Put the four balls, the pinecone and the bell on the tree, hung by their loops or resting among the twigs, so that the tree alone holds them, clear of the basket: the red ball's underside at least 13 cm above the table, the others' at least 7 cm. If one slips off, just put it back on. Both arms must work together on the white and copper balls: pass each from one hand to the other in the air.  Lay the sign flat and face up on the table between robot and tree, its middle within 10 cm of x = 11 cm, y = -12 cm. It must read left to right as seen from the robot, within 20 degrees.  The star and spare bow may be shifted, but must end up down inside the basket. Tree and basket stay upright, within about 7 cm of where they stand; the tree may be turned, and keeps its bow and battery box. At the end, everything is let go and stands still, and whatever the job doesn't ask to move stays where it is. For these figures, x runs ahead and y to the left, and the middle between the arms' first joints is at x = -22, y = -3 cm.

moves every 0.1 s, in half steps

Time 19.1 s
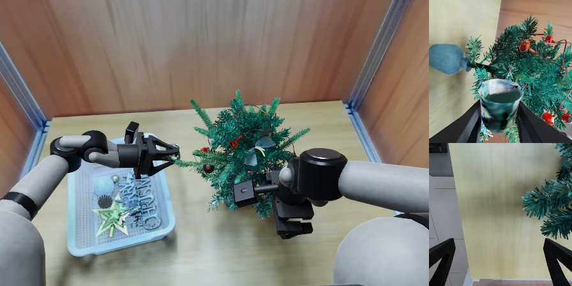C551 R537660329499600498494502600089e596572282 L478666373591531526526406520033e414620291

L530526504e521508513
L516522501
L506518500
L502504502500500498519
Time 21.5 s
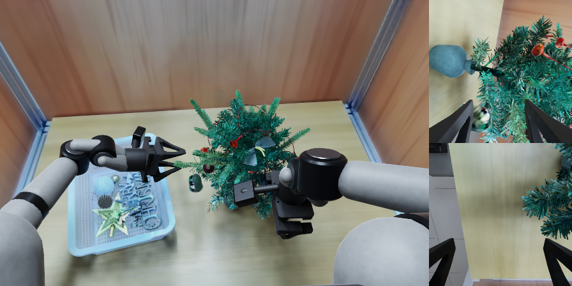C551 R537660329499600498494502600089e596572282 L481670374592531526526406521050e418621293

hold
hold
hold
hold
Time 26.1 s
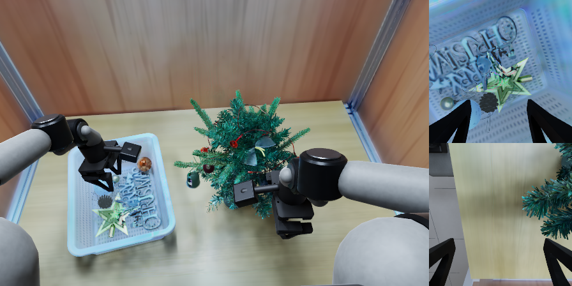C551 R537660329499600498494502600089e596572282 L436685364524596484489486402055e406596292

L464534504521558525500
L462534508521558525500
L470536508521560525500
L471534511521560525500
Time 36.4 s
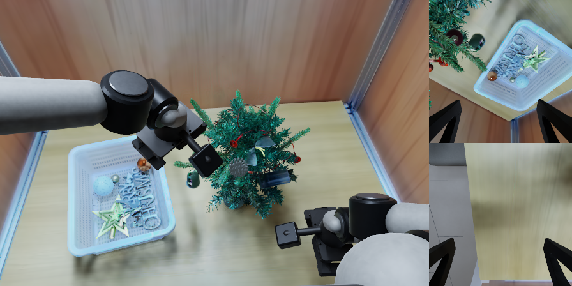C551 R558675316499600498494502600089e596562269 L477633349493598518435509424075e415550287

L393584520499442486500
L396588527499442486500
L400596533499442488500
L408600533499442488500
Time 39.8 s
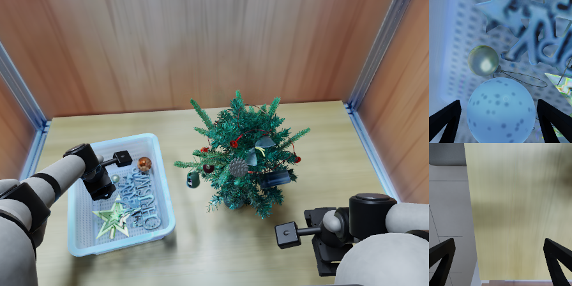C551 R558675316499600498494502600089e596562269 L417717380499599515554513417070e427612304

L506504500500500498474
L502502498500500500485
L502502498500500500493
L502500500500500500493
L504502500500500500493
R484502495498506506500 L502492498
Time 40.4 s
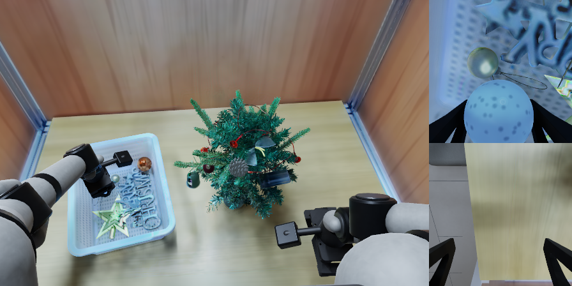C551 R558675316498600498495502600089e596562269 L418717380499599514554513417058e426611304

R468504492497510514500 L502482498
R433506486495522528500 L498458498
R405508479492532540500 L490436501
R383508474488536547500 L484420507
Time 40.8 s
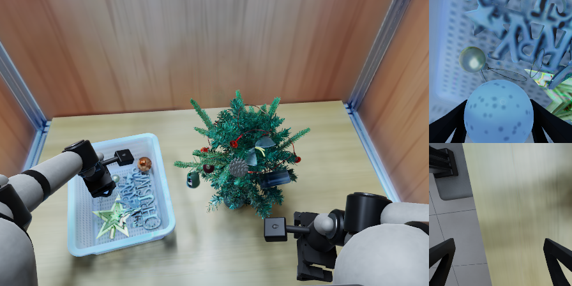C551 R547676314481598496509505599089e597565271 L420712377501599512554510416058e421608302

R381510474485538549500 L484418507
R379510486490540548500 L499428488510510499490
R378512490488540547500 L513434473514522493490
R378512496488540547500 L525444449519534487490
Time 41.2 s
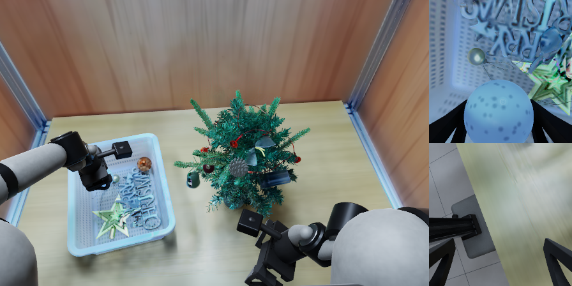C551 R519677311444583500534523591089e598576276 L424697373508598519544514411057e409597294

R384512504488540547500 L531448438523542485490
R388508506486540547491 L546446424527548481490
R391504508486540547491 L552442417529550479490
R399500511486540547495 L552438417531552480490
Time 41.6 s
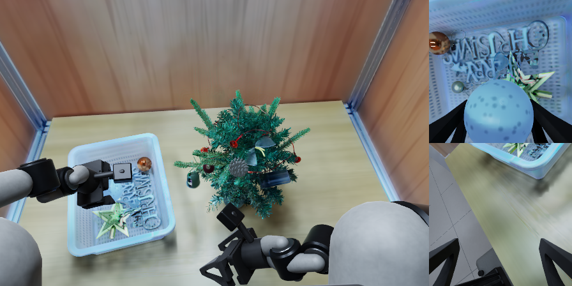C551 R500678313424564512546541578080e596590280 L435689359528592528518524404057e398587281

R403498509484540547500 L552436417533552480490
R407494517482538547500 L554438421531548480490
R407488523482538547500 L554442423529546481490
R410482535483538549500 L539456446521534487490
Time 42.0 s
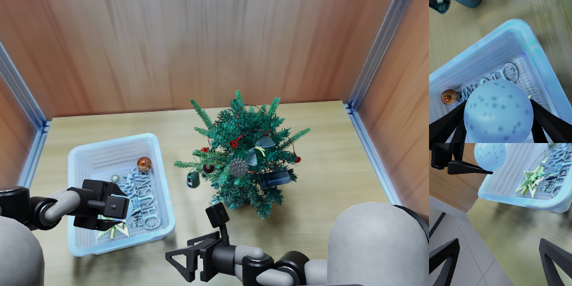C551 R479676319412535532547568556080e590612280 L448677340553579530486544411057e394578269

R410478537483536551500 L524468467514520491490
R416476544483534549500 L511480491508508496490
R418470542484532547500 L506488498
R438476531488524535500 L502494504
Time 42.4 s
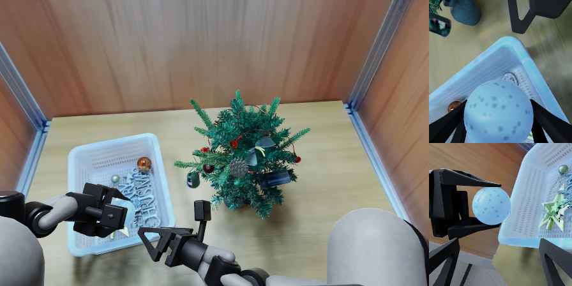C551 R464672328414512550534586538080e580630277 L450674337557576530482548414057e394576268

R459482520493514526500 L500496504
R483492511497506512500 L502496502
R498498508 L500496502
hold
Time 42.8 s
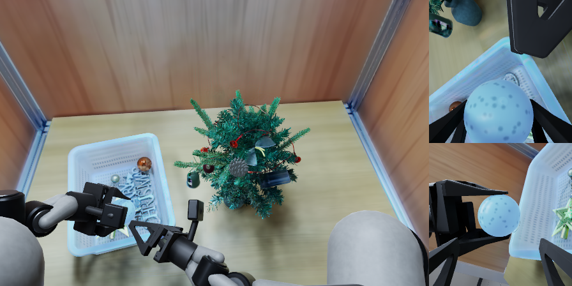C551 R460670329416507554529589535080e575634276 L450674338557576530482548414057e394576268

hold
hold
hold
hold
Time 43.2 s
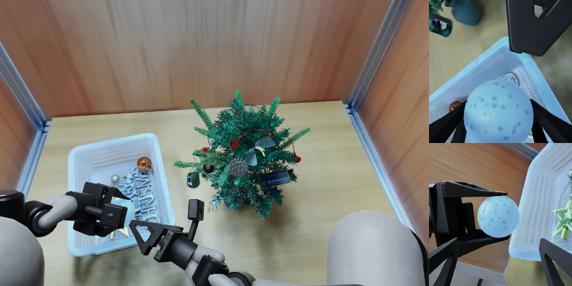C551 R461670329416507554529589535080e575635275 L450674338557576530482548414057e394576267

hold
R484500509
R469500518
R457498526
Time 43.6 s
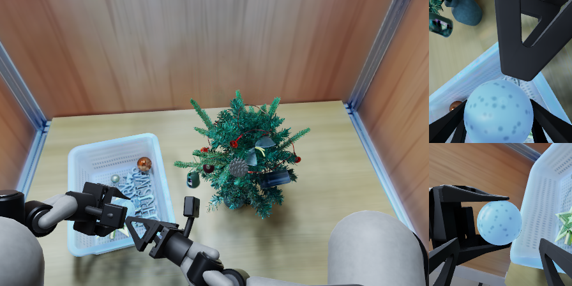C551 R457670332416505554528589535080e572637277 L450674338557576531482548414057e394576267

R450500529
R455504528
R461500526
R473502519
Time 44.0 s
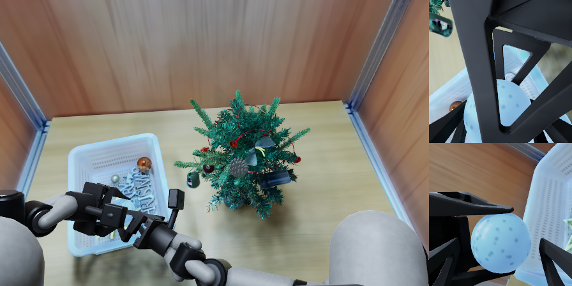C551 R449670337416505554528589535080e565640279 L450674338557576531482548414057e394576267

R483502513
R492502508498500498469
R498504504498500498469
R500504504498500498481
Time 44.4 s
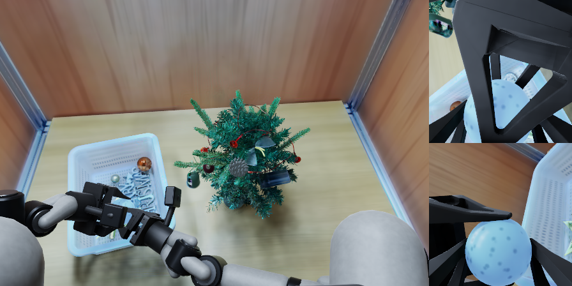C551 R447671338416505554528590534058e563641280 L450673338557576531482548414057e394576267

R498498500500500498492
R498500500500500498492
R498500500500498498492
L500502500500500500518
L500500500500500500518
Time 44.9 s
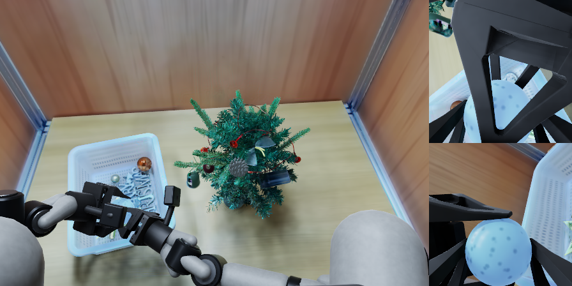C551 R447671338416506554529589535058e563641280 L450673338557576531482549415066e394575267

L492494496500500500514
L486486493
R510498495 L475466487
R519496489 L467452484
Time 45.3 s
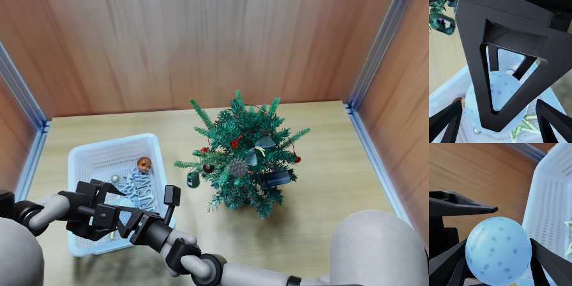C551 R447670338416506554529589535058e564640281 L447669336557576531481549415073e393573266

R529480481520492491490 L471482525496484500500
R530466471541484482490 L477522565490470501500
R533452474555478477490 L495554598486462499486
R535444478557478475490 L500568608486456499486
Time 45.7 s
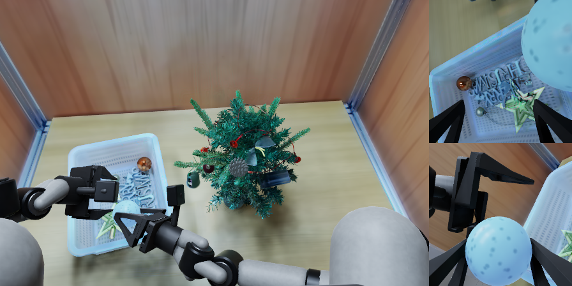C551 R452663332411503545533572561057e571633283 L442673351549578540501545411063e394577270

R535444478557478475490 L504574610484456499491
R533444476557476475490 L510574609484456497500
R535448476559476473490 L506574612486454497500
R535446476559476473490 L510576609486454495500
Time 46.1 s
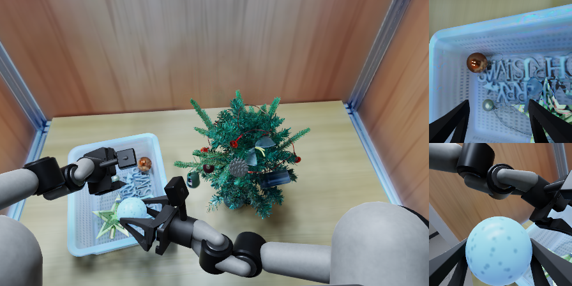C551 R457653328405503532531540586057e579621288 L440685372536581546527539412058e400592283

R535450478557476473490 L515576601486454495500
R535448482557476475490 L517572595486456495500
R539448490557476475490 L527564565490476495500
R540448492557474475490 L532556540494494496500
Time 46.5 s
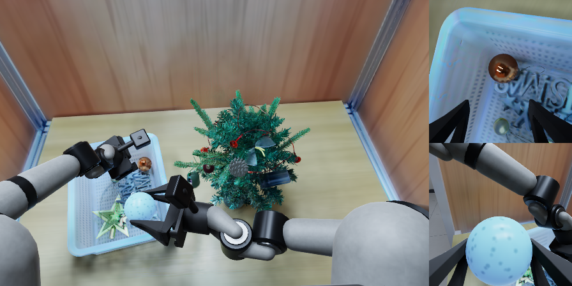C551 R465641324402510518517492598057e587602291 L441699392523584549552533421058e415608296

R544446500557470473490 L523542517
R546446506555468473490 L512530507
R549444517555468475490 L508512502
R551442525557468475490 L506506500
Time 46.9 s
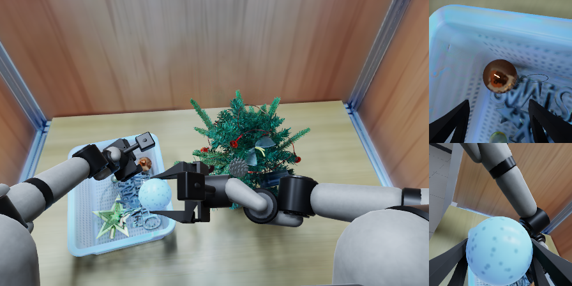C551 R472632326403522505495459591057e591586290 L442703394523584549552532421058e420612299

R551444527557468475490 L506504498
R551444527555466475490 L504504498
R550450531555468473490 L502504498
R552458541555470473490
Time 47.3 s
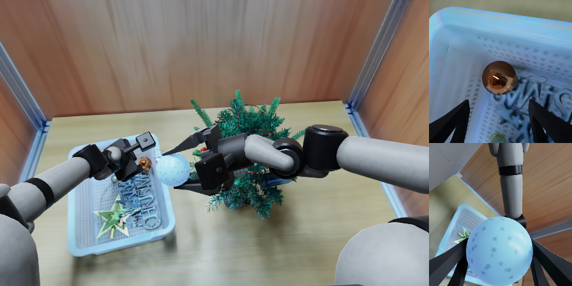C551 R482618332408540494465428559057e593572287 L443704394524584548552531420058e420612299

R544466542552466471490 L502502498
R538474544548466466490
R528478543544462462490
R522480541542460460490
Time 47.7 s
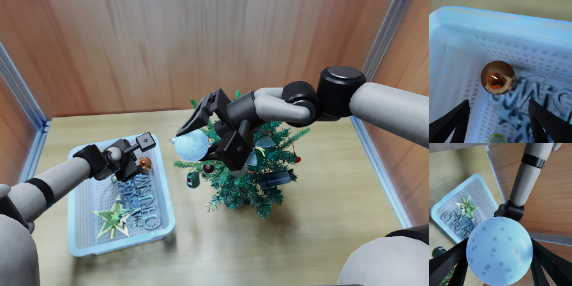C551 R490613341423562490437426522057e590566291 L443704394524584548552531420058e420612299

R521484549542462460490
R519486549542460460490
R519494551540460460490
R515496551540462462490
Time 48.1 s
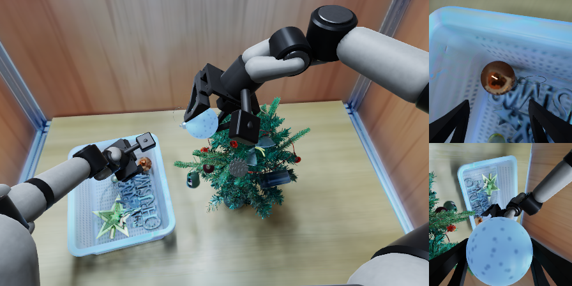C551 R494610351445583493419445483057e581565300 L443704394524584548552531420058e420612299

R517504553536462460490
R521508555534462456490
R523516557527466449490
R523522557519470445490
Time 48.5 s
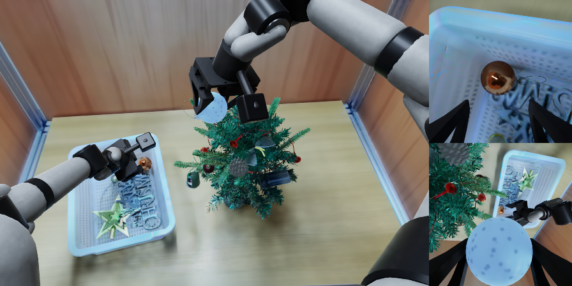C551 R498612360470595500414473456057e570563309 L443704394524584548552531420058e420612299

R523532555517470441490
R521536551517468443490
R520536545515470447490
R516534541512474453490
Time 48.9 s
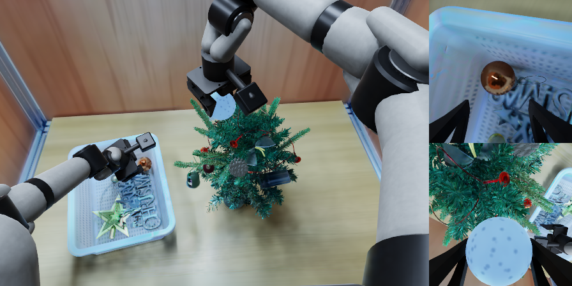C551 R504621371510599509422513438057e548557314 L443704394524584548552531420058e420612299

R512526533510482468490e428478496
R507524522505490482490e464498502
R503516510
R506508504
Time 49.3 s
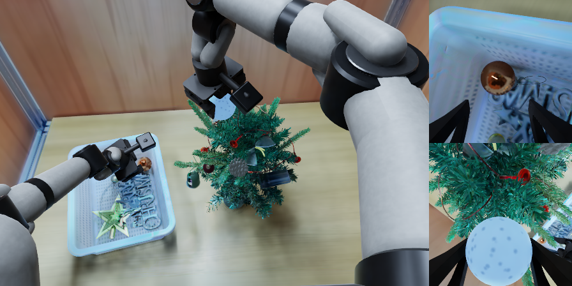C551 R504624374520597512429523433057e539555314 L443704394524584548552531420058e420612299

R508504502
R510504503
R508504502
R506502502
R506502502
R506504502
R506502502
R504502500
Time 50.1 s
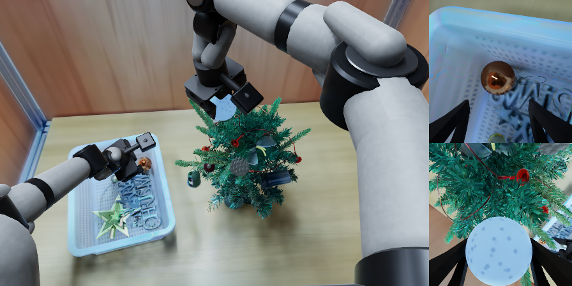C551 R505625374520597512429523434057e539555315 L443704394524584548552531420058e420612299

hold
hold
hold
hold
hold
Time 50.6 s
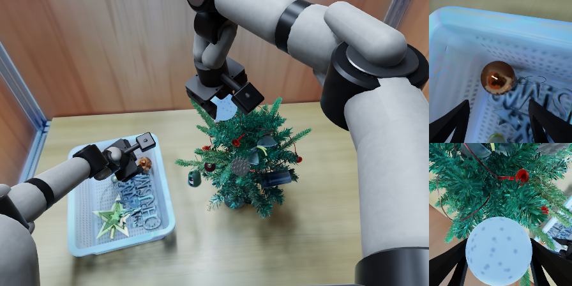C551 R505625374520597512429523434057e539555314 L443704394524584548552531420058e420612299

R500500502506506500490 L502510506
R502502502510512501490 L505518510
R504498506520526501490 L511530515
R503494512528536499490 L519536515
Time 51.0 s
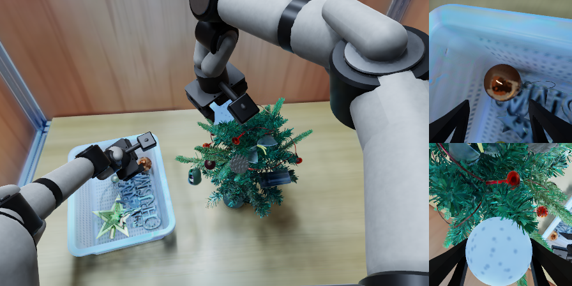C551 R506627375521596518420528447057e539550311 L443707397524584549552531421058e425614301

R505492512532540498490 L519532513
R500494508534540500490 L520526509
R500502502530538500490 L514524509
R506506502526536499490 L510524507
